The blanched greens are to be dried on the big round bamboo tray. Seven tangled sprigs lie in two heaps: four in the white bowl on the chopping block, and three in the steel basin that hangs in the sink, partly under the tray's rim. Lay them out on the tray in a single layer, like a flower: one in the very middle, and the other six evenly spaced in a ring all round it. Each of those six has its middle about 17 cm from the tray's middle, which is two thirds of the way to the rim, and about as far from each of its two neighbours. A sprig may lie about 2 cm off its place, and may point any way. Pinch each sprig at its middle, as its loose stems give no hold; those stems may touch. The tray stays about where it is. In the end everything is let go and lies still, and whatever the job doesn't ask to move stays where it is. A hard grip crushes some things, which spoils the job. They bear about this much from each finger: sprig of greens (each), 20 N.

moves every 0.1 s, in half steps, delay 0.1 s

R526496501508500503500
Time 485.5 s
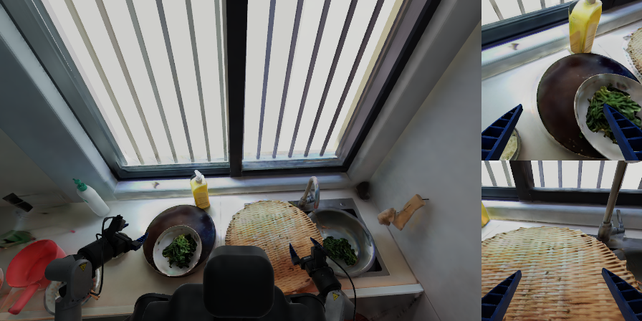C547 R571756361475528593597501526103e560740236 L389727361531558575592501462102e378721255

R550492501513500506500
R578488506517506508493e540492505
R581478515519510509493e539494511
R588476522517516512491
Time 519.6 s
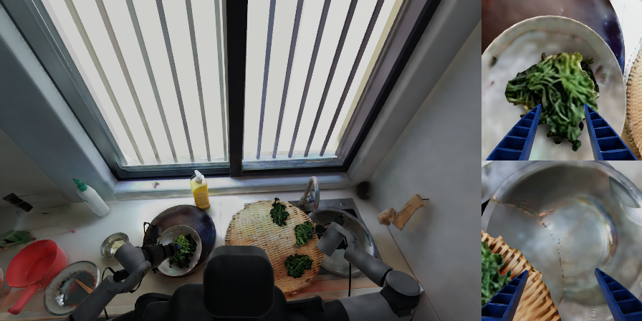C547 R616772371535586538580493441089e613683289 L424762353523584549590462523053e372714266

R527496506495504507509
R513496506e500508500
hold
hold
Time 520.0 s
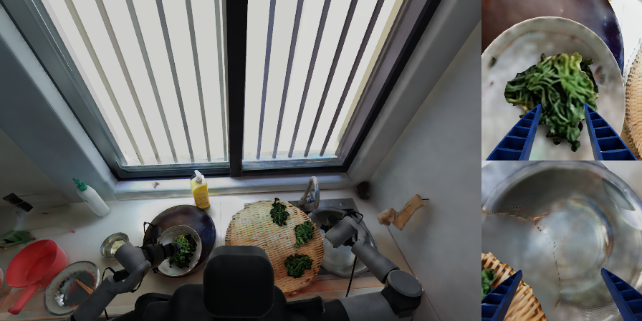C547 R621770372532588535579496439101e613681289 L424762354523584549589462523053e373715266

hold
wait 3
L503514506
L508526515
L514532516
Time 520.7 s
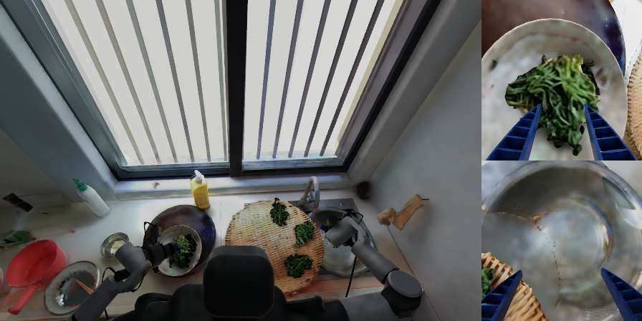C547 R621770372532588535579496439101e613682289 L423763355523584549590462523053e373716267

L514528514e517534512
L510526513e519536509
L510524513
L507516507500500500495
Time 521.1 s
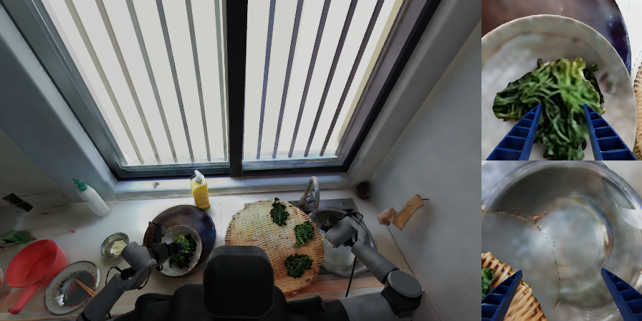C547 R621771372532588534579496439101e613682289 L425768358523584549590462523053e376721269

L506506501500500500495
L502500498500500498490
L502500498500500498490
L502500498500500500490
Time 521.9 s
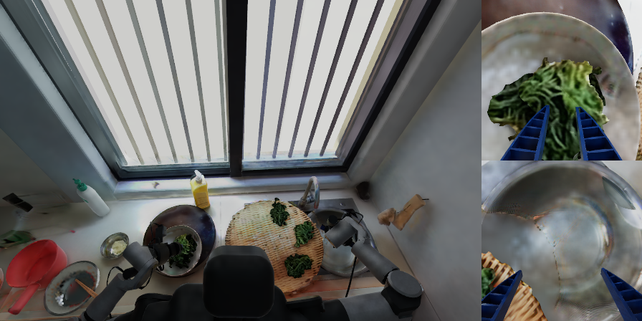C547 R621770372532588534579496439101e613682289 L426770359523584549590462523031e377722270

L498500500500498500493
L498500500500500500495
L500500500500502500495
L504478501500500500505
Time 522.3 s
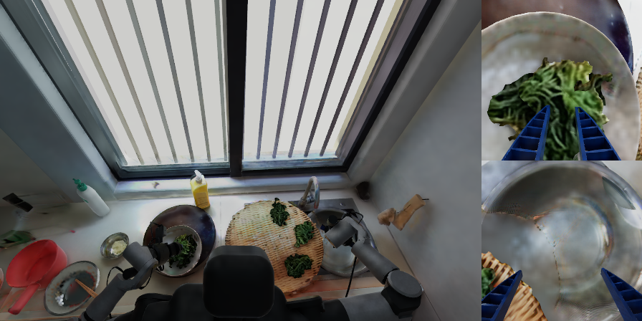C547 R621770372532588534579496439101e613682289 L426770359523584549590462523030e376722270

L506456501
L541434508508518503500
L571426510515536508500
L605436514521550511500
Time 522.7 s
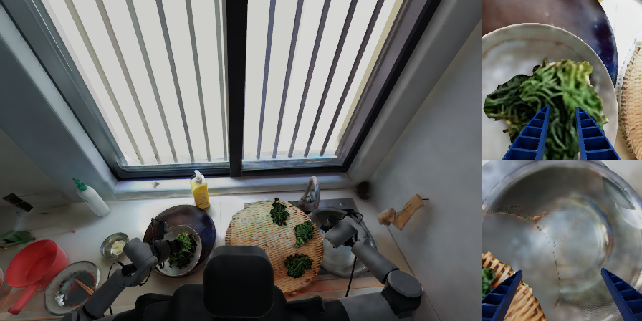C547 R621770372532588534579496439101e613682289 L431761359525583549591463516030e375720276

L623450516523554511500
L633474518523556511500
L637492520523556511500e537508598
L639508518521554511500e548512597
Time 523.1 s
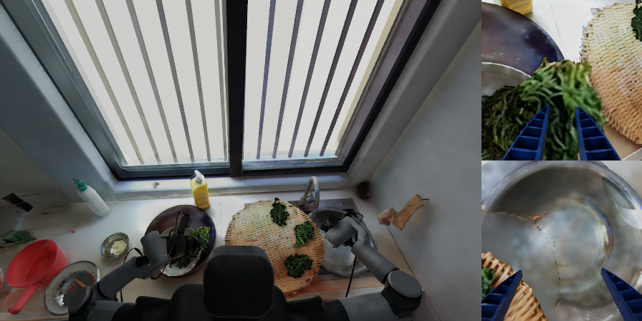C547 R621770372532588534579496439101e613682289 L452753362536579550593470480030e377719291

L637514520521554511500
L639520518519552509500
L637524516517546508500
L635528514513538508500
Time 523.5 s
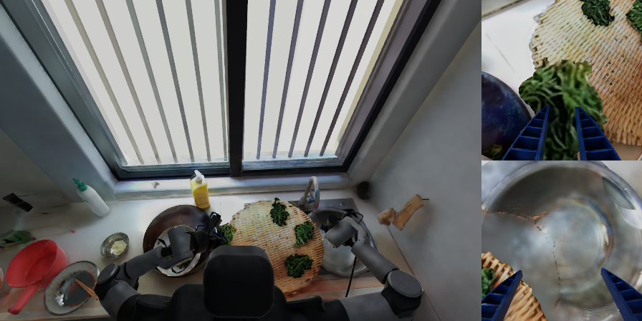C547 R621770372532588534579496439101e613682289 L482757367550574545578485439030e391724310

L633532514511530506500e592514565
L631536513509528505500e594512555
L632540511511528506500
L630544511511526506500
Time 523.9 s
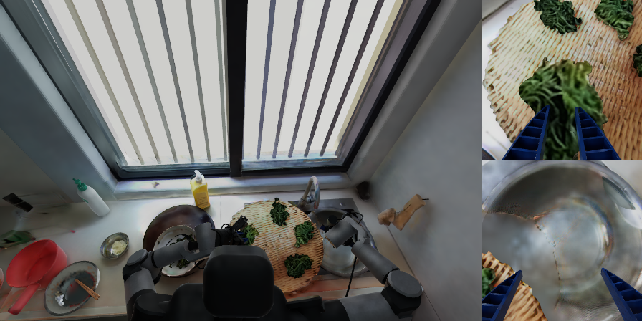C547 R621770372532588534579496439101e613682289 L505763369555574540565493424030e407727322

L628550511509528505500
L615554515509526505500
L603558518507522505500
L571556511505516505500
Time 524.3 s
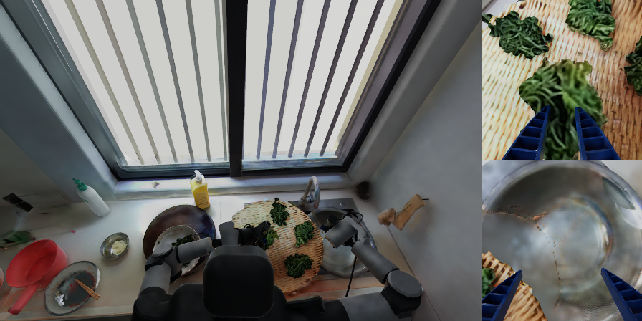C547 R621770372532588534579496439101e613682289 L533774373560573534548502412030e429729327

L548548506504512503500
L522544503502506502500
L512542500
L504526499
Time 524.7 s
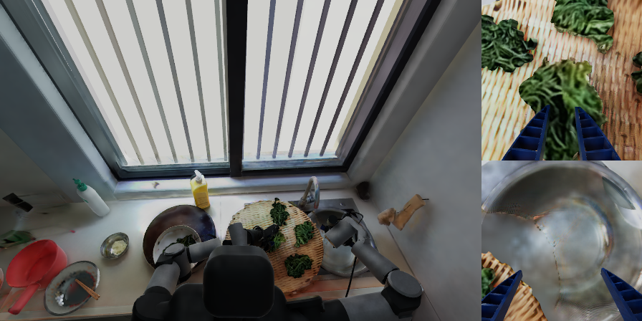C547 R621770372532588534579496439101e613682289 L541784375561573531541505409030e438729328

L502510498
hold
hold
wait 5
L500504500500500498514
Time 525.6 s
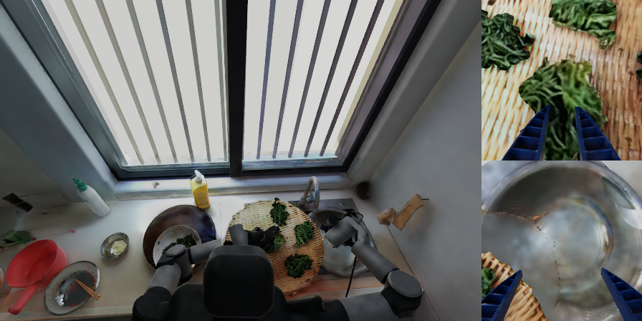C547 R621770372532588534579496439101e613682289 L542786375561573531541505409030e439730327

L500508500500500498514
L498508500500500500510
L498504500
L492480497500500502522e486482514
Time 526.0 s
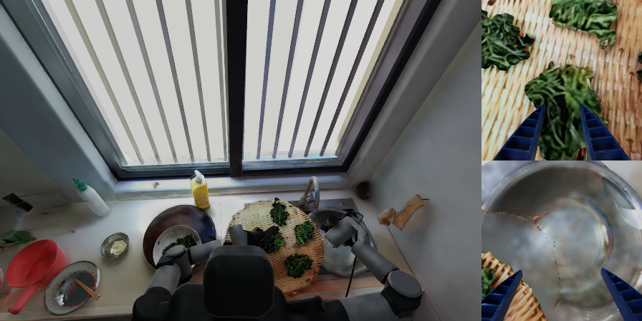C547 R621770372532588534579496439101e613682289 L542787375561572531541505409043e439730327

L485458494500500502522e475476521
L459434490500502502520
L435424485497504504509
L413416488499504506500
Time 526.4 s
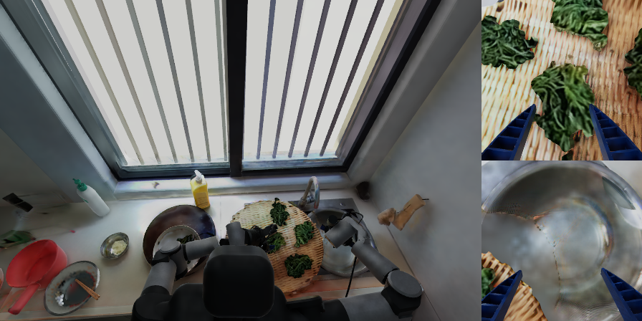C547 R621770372532588534579496439101e613682289 L537777372561574530540504409069e432726330

L403412487499506506500
L393418486497506506500
L389422487497504506500
L381434486497504508500e406460479
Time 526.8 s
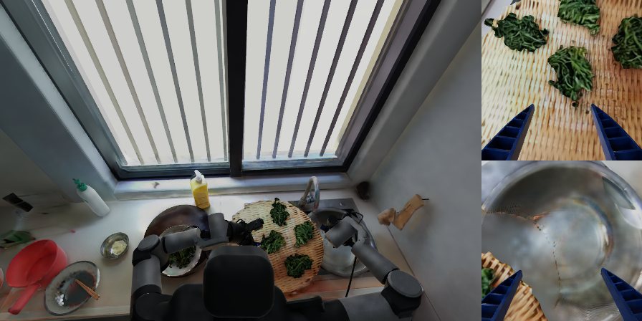C547 R621770372532588534579496439101e613682289 L520763370559576526537504407071e417718332

L377444488499506508500e405462469
L370462489497504508500
L366472490497504508500
L362480488497504508500
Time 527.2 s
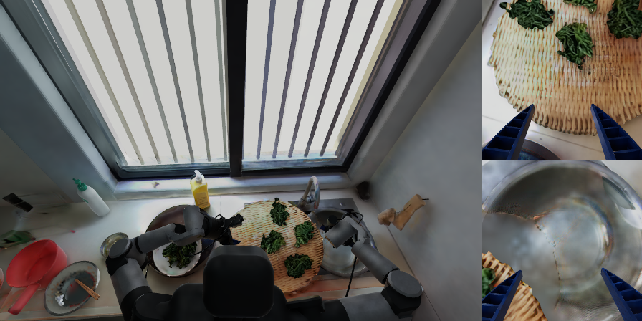C547 R621770372532588534579496439101e613682289 L492750366556580521531503405071e396708325

L362484488497502508500
L363488486495502507500
L365490484495504507500
L363494484495504507500
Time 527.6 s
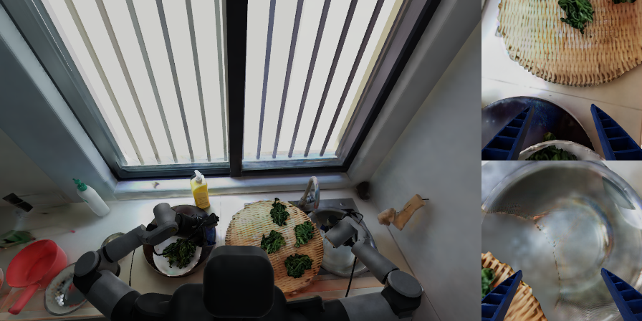C547 R621770372532588534579496439101e613682289 L465747363553583517527503404071e379698310

L361498480495502507500
L362512476495502509500
L365524472495502509500
L379532472495502507500
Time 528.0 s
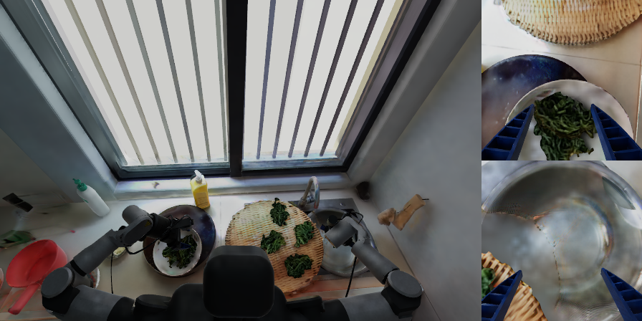C547 R621770372532588534579496439101e613682289 L438747359549586513522502402071e370687295

L389536471495500507500
L432546479495500505500e495500475
L467552488496498503500e497532494
L495532493
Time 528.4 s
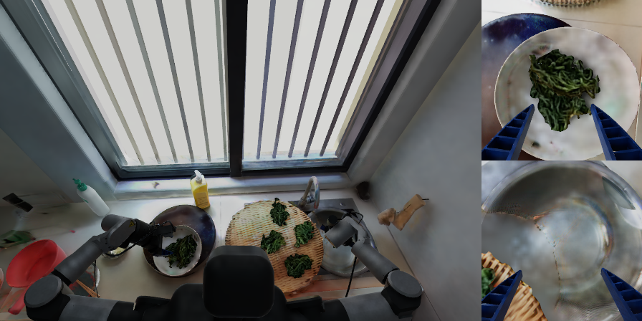C547 R621770372532588534579496439101e613682289 L420755355545588510520501402071e368681287

L498510498
hold
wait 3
L502502498501512504500
L504502499505522507500
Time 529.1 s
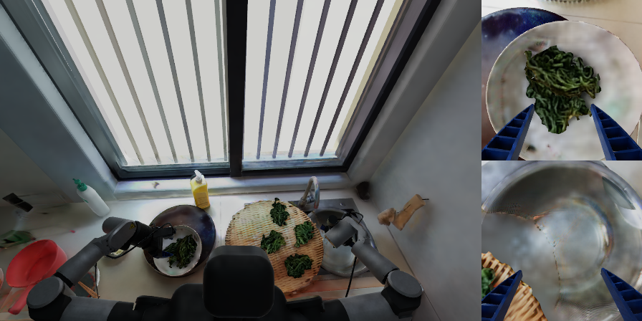C547 R621770372532588534579496439101e613682289 L420758354545589509519501402071e368684287

L512502500509538507495
L514504498511550510495
L518502500515558512490
L518502500517564512491
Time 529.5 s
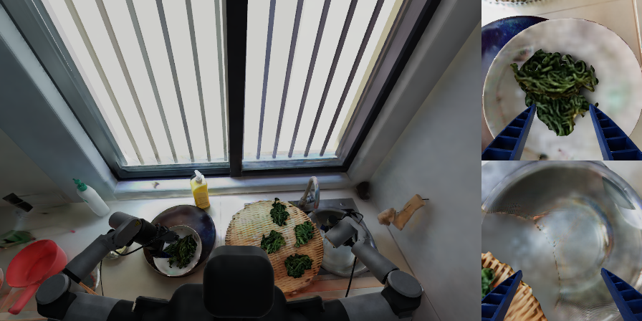C547 R621770372532588534579496439101e613682289 L422759354541591502489508401066e369689292

L520504501517566512490
L520506501514564514491e515498540
L520508499516564514493e515490538
L516510498516566514500
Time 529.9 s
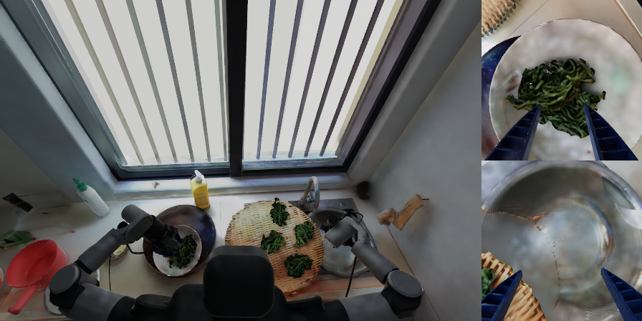C547 R621770372532588534579496439101e613682289 L425760354531595496444515419053e372693300

L521514497514566514500
L523516497516566514500
L523516497516566514500e514492528
L519516496514566514500e514486528
